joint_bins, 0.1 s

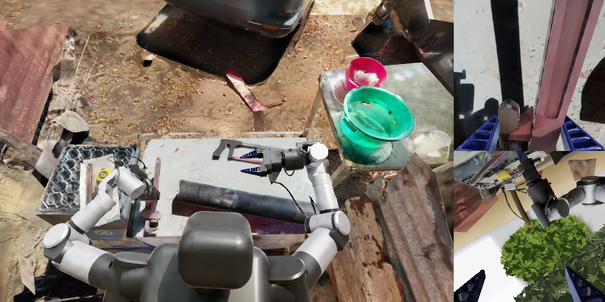R joints -49 -50 19 -64 -137 88 31, 413 -100 319, -11 98 -18, -90 -2 43, 79. L joints -26 70 -26 -111 68 84 47, 325 317 71, 9 -4 -100, 9 -99 5, 56. Camera 23 -49 1208, 45 1 -89, 3 -100 0

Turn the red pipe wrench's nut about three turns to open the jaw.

128 128 128 128 128 128 128 193 125 126 126 133 128 129 130 98
